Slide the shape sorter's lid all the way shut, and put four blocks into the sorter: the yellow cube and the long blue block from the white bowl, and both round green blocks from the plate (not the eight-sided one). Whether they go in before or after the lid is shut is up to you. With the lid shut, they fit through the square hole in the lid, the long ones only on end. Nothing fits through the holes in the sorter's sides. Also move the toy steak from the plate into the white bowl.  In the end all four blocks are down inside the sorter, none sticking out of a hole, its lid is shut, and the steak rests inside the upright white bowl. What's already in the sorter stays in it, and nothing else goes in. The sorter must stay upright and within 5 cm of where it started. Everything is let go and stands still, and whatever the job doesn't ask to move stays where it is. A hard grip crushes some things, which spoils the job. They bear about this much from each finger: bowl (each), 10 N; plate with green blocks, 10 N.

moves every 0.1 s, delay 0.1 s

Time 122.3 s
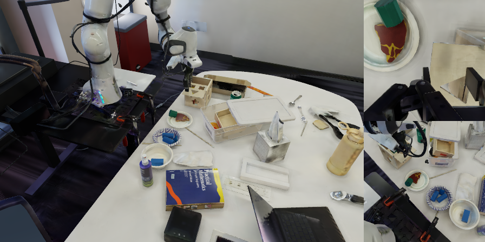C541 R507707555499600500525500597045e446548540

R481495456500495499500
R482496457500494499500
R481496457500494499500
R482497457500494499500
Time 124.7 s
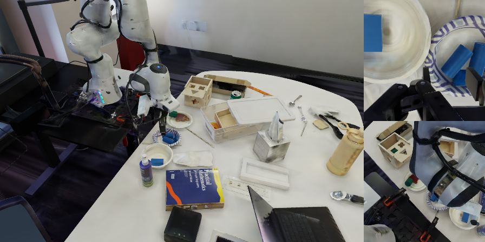C541 R476716475500600500496500600045e439550497

R490516455500495500500
R492516458500495500500
R496513468500496501500
R498514474500497501500
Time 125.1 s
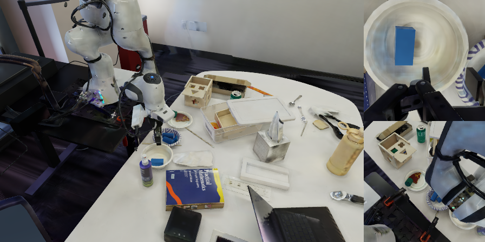C541 R471719462501600500493500600045e437554489

R499513479
R499513481
R499512482
R498511483
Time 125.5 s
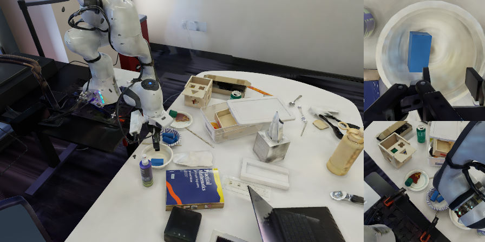C541 R470722457501600500492500600045e436557484

R499510485500497501500
R499509486
R499508486
R499507487
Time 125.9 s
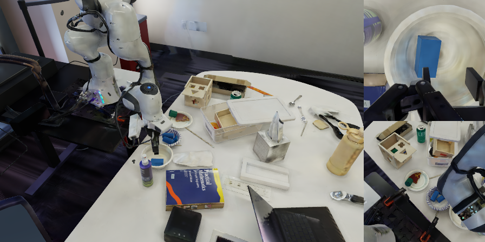C541 R469724453501600500491500600045e436559481

R499506488
R500505491
R501504493
R502503495
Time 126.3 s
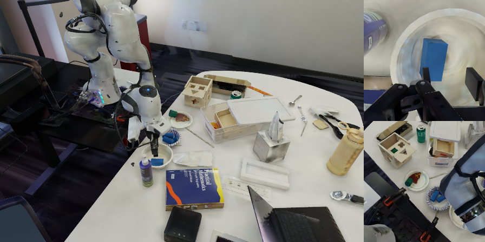C541 R468726451501600500491500600045e436560480

R502502495
R502502495
R501502496
R499502497
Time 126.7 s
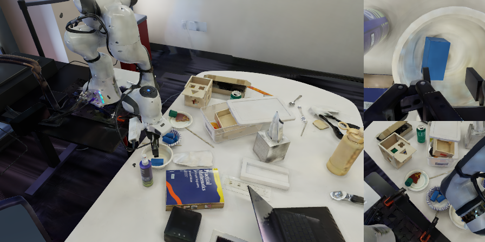C541 R469726451501600500489500599045e436560479

R499501498
hold
hold
hold
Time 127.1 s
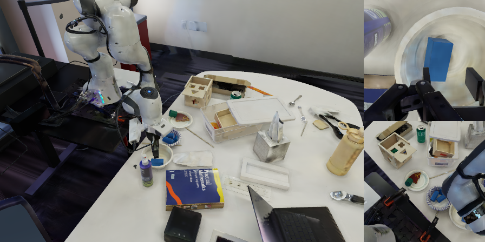C541 R469726450500600500488500599045e436561479

hold
hold
R501513499500508500500
R504527497500515500500
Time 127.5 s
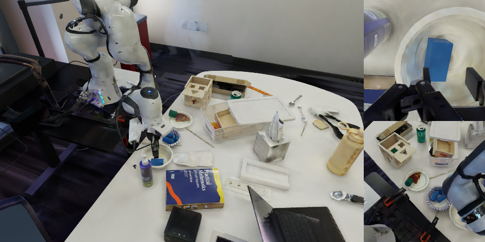C541 R469727450500600500490500599045e437562478

R504535497500513500500
R506539498499508499500
R506535498499504499500
R506529498
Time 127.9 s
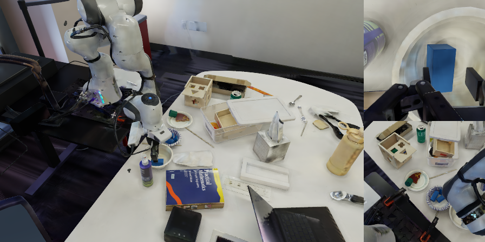C541 R468734450499600502500498600045e440567475

R506518497
R505509497
R505504497
R504501498
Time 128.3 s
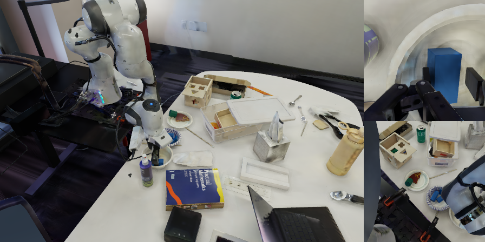C541 R469740450498600502501498600045e443573473

R504500498498501498460
R504500499498501498460
R503501500498500499460
R501501501499499500468
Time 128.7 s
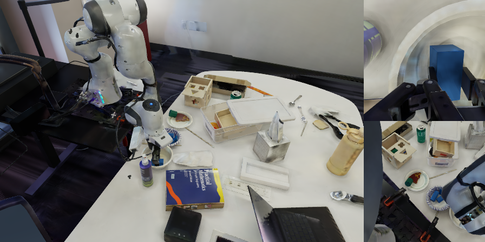C541 R470740449500600501502499600032e444573473

R500501501499499500468
R500501501500499499468
hold
hold
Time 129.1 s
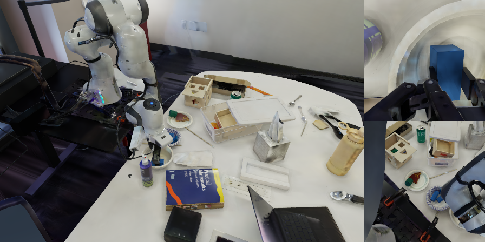C541 R470740449500600500502500600032e445573474

hold
hold
R499493501
R499486501
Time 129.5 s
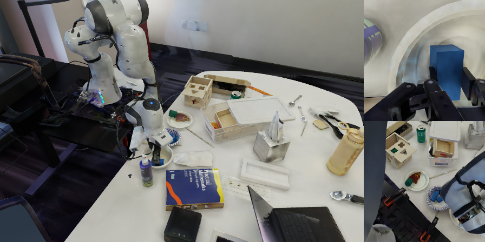C541 R470740449500600499502501600032e445573474

R499472501
R499459501
R504441513500501501490
R507429526501502502490
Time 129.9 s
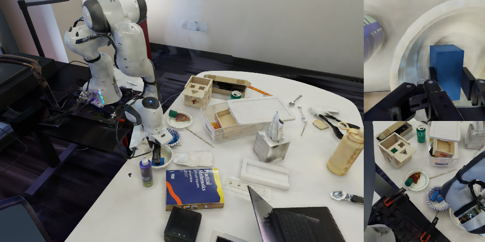C541 R471736449502600499502501600031e443570475

R511433538501503502490
R512442545501504502490
R510454546500505503490
R509464546500505503490
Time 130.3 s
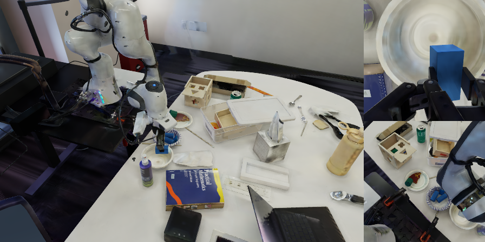C541 R476722457502600500502500600031e439558485

R510469546500505503490
R510472542500505503490
R512473542500506502490
R513474543500506502490
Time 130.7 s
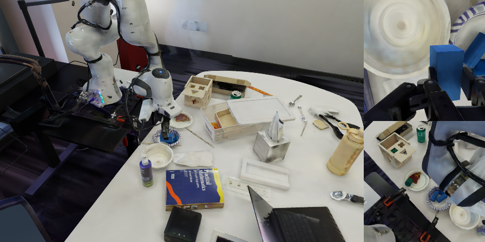C541 R481716470502600500504500600031e439552495

R512475541500506502490
R512476542500506502490
R513477543500506502490
R512478541500506502490
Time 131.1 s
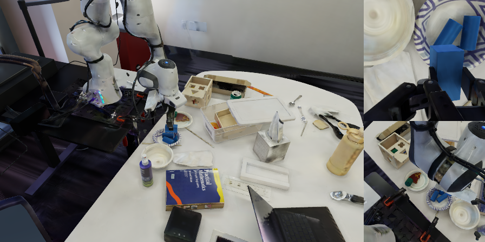C541 R487712483502600500507499600031e440549502

R513479542499506503490
R513479543499507503490
R512480541499507502490
R513481540499507502490
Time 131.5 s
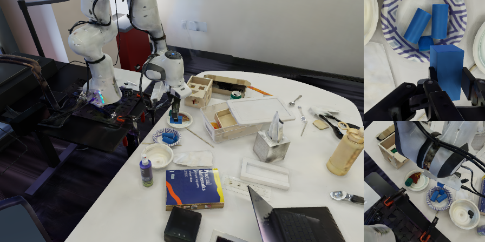C541 R493709496502600501510499599031e441547510

R513481540499507502490
R512482538499506502490
R514483539499506502490
R516483539499507502490
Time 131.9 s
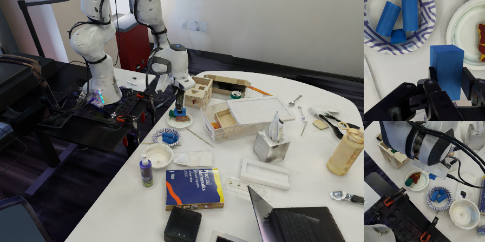C541 R498707508502600500514499599031e441545516

R517484538499507502490
R518484540500507502490
R519485541500506502490
R518486539499506502490
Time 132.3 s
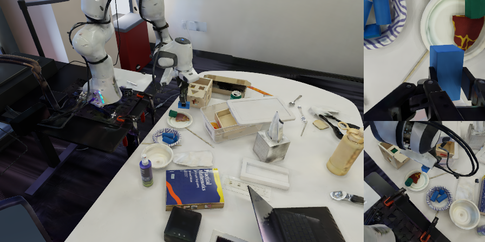C541 R503705520502600501517499599031e442545522

R518487540499506502490
R518488541499506503490
R518489539499506503490
R519491540499507503490
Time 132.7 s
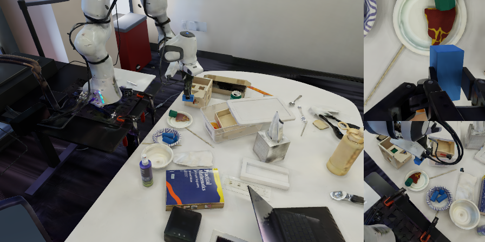C541 R509703533502600501520499598031e442545526

R520493541499507502490
R519495540499506502490
R520496541499506503490
R520496542498506503490
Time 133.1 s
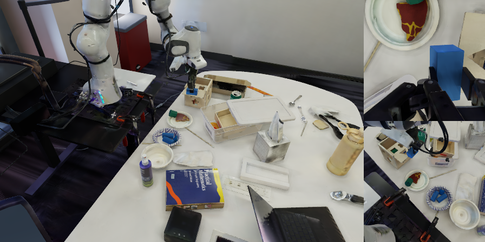C541 R514701546502600501523498597031e444546531

R521496540498506503490
R521496541498506503490
R522497541498506502490
R521497538498505502490
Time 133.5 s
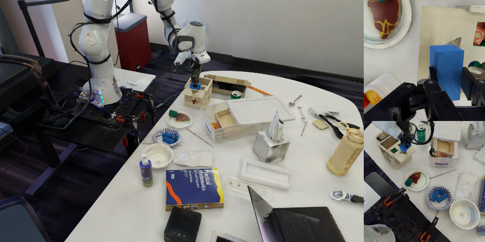C541 R520700559502600502527498596031e447548536

R521498539498505502490
R521499538498505502490
R520499536497505502490
R516498527497504503490
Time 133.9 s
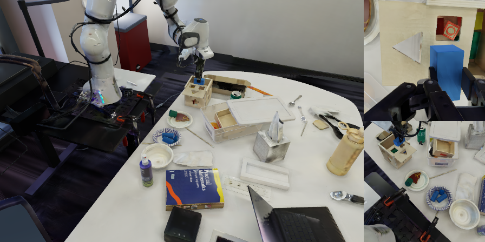C541 R525701571502600502529497596031e450551540

R514500522497504502490
R513500517497504502490
R511501514497503502490
R510500512497503502490
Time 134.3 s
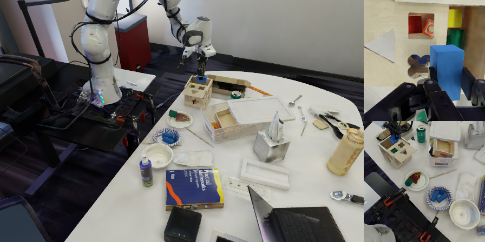C541 R529702579501600503530497595031e453555543

R508499510497503502490
R507498509497503502490
R506497508497503501490
R506497508497503501490
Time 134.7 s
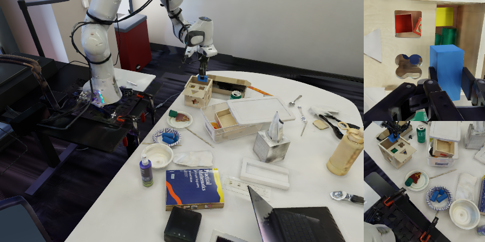C541 R531703582501600503531497595031e455557545

R506497508497503501490
R505496506497502502490
R504496503496502502490
R503495500496502502490
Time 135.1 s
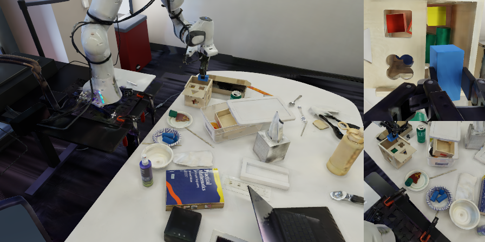C541 R532704585501600503531497595031e456558546

R502494499497503501490
R502494498497503501490
R502494498497503501490
R501494498497502501490
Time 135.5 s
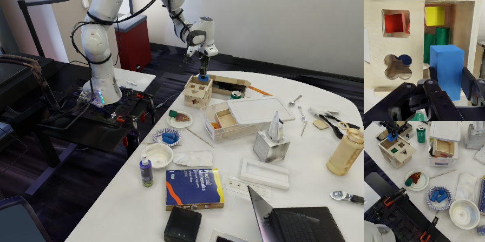C541 R532704585500600502532498595031e456558546

R501495498
R500496498
R499497498
R499498498
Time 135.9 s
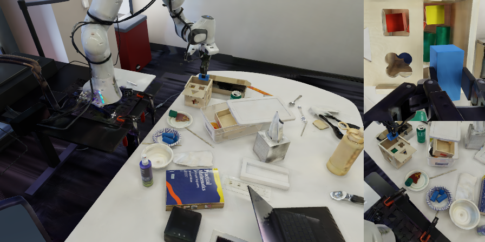C541 R533703585499600500533500594031e456558547

R499498498
R499498499
R499498499
R498498500
R498499500
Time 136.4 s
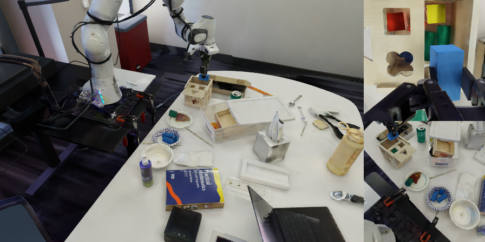C541 R533703585500600500534500594031e456558547

R498500500
R498500499
R498500499
R498500499
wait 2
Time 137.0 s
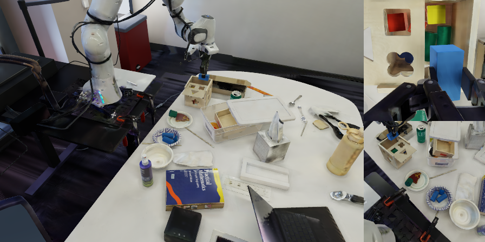C541 R533703585499600500533500594031e456558547

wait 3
R501509500
R501516499
R502520499
R503523501
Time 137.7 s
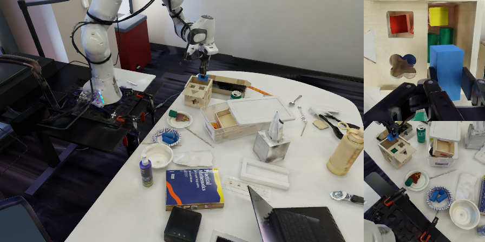C541 R532703584499600499534501594031e456558547

R505523502
R505521503
R506519504
R507518504
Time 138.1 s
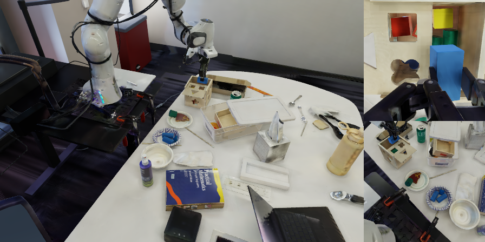C541 R531708583498600499533501594031e458560547

R508518505
R508517505
R508515505
R509512505
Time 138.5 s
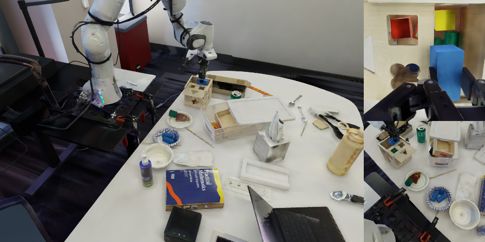C541 R531710583498600499533501594031e459561548

R509512504500500499514
R509512504500500499508
R509512504500500499508
R509511505
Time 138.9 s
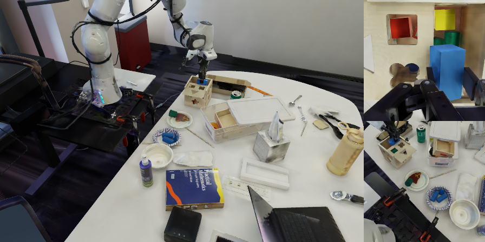C541 R531710583499600499533501594037e459561548

R508509504
R506506503
R503503502
hold
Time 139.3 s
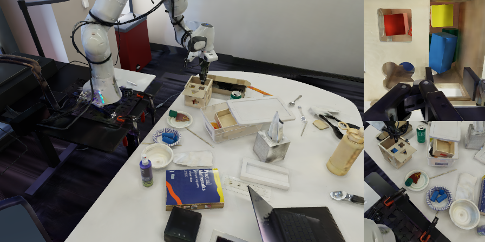C541 R533713584499600499533501594039e461564549

R500498500
R499497500
R499497499
R498498499
R498498499
R498498499
R498498499
R498498499
R498498499
R498498499
R498498499
R498498499
R497499499
R498499499
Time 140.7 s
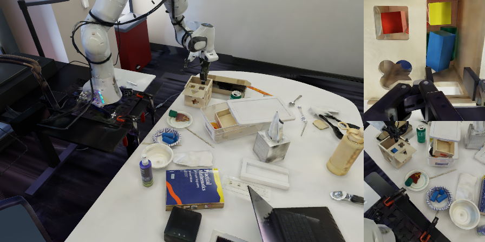C541 R533713585500600500533501594039e461564549

hold
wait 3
R499494497
R497488493
R491487481500499500460
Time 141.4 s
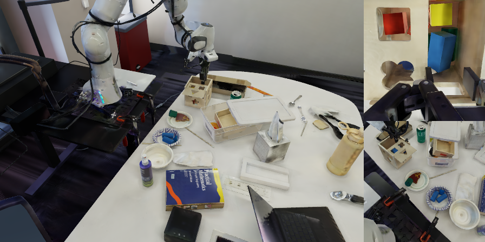C541 R533713584500600499533501594039e460563548

R484487470501499500460
R479489461501499500464
R478491457501498500473
R477492456501498500482
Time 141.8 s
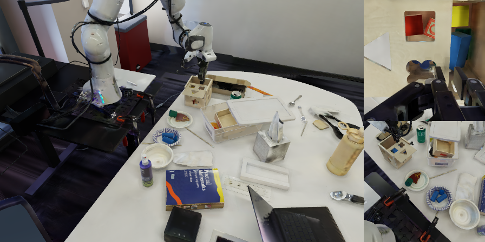C541 R529710576499600499535501594013e457559545

R478493458501497500491
R478495459502497499500
R478496460502497499500
R478498459502497499500
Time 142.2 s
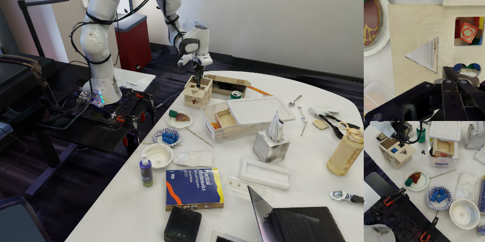C541 R522708563499600499535502594000e454554540

R479499459501497499500
R480500460501497499500
R480500460501497499500
R485504466501497499500
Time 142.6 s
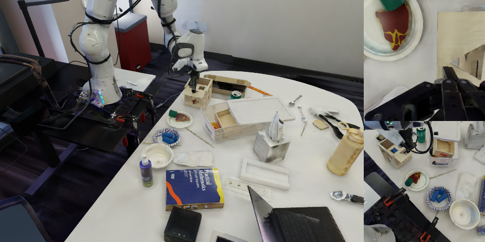C541 R515709551498600499535502594000e451552535

R490507472501497498500
R496513483501497498500
R500518491501496499500
R504519502502496499500
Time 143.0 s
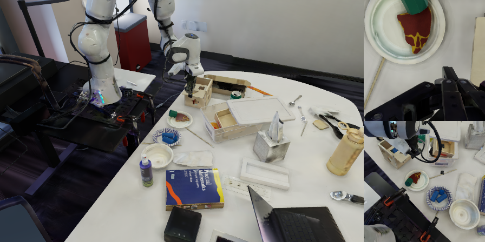C541 R511711542499600499535502593000e451551532

R509520509502497499500
R512517516501497499500
R515514522501497499500
R518511526
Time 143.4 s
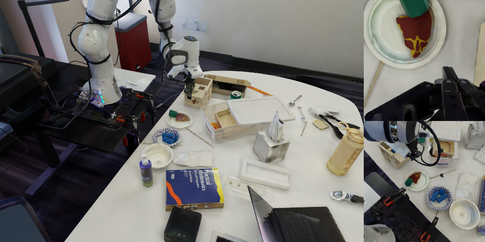C541 R510714544499600499534501594000e453553533

R519509527
R518509526
R517508525
R516508524
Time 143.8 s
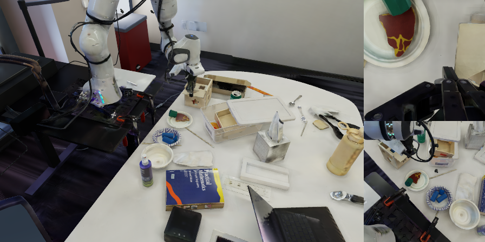C541 R513714551501600499532500595000e454554536

R515508523
R514509520
R512509515
R511509513
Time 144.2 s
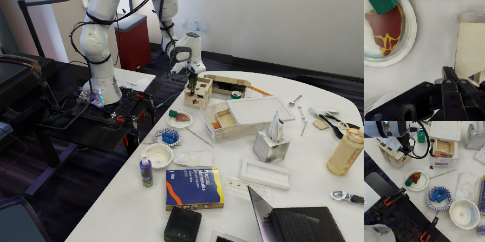C541 R515714556501600499532500595000e455555539

R511509513
R511508514
R511508515
R511508515
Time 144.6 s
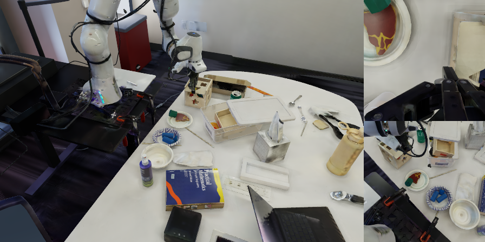C541 R516715558501600499532500595000e455555540

R510508513
R508508510
R508508508
R507508507
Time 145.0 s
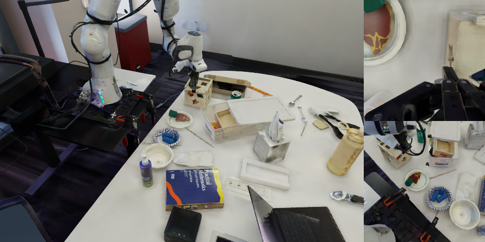C541 R517715560501600499532500595000e455556541

R507508506
R507508506
R506508506
R504506505
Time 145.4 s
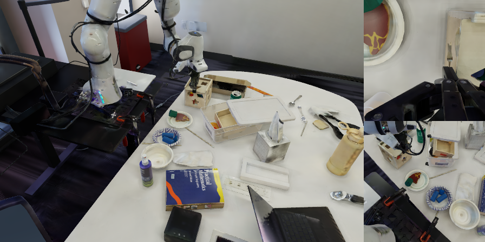C541 R518715561501600499533500594000e456557541

R502504503
hold
hold
R500497500
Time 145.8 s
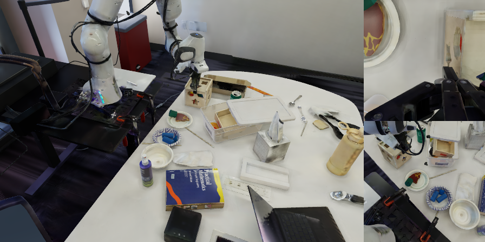C541 R519717562500600500533500594000e458559541

R500497500
R499497499
R499497499
R499497499
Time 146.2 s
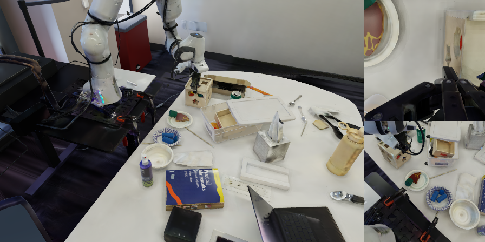C541 R519717562500600500533500594000e458559541

R499497499
R499497499
R499497499
R498492497
R497488494
R496478493
